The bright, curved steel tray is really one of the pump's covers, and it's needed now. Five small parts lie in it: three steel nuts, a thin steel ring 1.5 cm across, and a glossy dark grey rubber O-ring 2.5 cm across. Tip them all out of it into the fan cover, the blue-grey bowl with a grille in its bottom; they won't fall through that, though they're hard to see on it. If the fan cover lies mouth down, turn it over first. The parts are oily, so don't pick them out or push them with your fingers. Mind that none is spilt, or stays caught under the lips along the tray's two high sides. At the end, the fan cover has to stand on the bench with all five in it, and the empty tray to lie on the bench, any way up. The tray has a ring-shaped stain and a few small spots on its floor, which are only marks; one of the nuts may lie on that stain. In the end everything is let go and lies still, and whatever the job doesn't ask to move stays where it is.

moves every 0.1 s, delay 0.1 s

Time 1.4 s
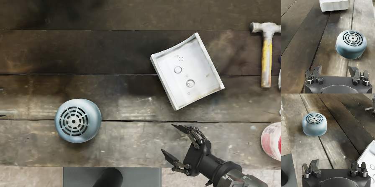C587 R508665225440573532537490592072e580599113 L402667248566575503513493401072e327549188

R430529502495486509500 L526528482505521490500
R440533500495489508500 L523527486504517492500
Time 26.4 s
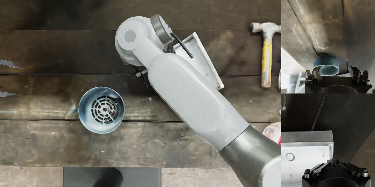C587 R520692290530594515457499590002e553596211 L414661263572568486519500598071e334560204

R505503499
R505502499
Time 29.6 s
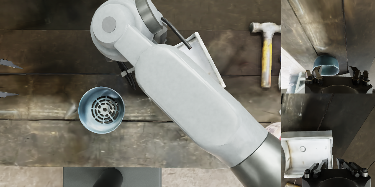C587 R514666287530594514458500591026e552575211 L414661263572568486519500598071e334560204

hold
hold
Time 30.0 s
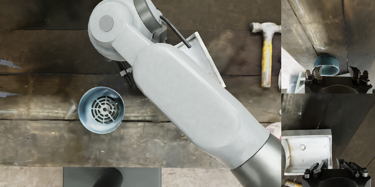C587 R514665287531594514458500591026e552574211 L414661263572568486519500598071e334560204

hold
hold
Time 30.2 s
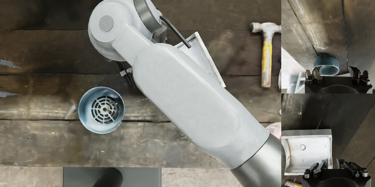C587 R514665287531594514458500591026e552574211 L414661263572568486519500598071e334560204

hold
hold
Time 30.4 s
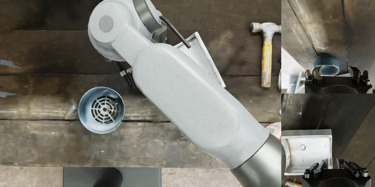C587 R514665287531594514458500591026e552574211 L414661263572568486519500598071e334560204

hold
hold
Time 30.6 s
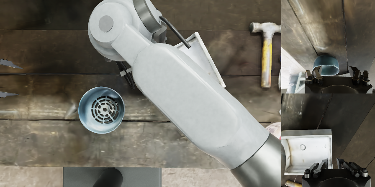C587 R514665287531594514458500591026e551574211 L414661263572568486519500598071e334560204

hold
hold
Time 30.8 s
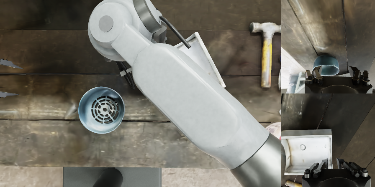C587 R514665287531594514458500591026e551574211 L414661263572568486519500598071e334560204

hold
hold
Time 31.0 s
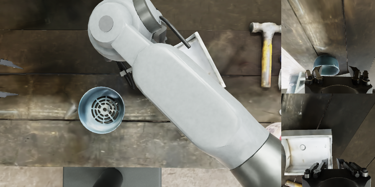C587 R514665287531594514458500591026e551574211 L414661263572568486519500598071e334560204

done
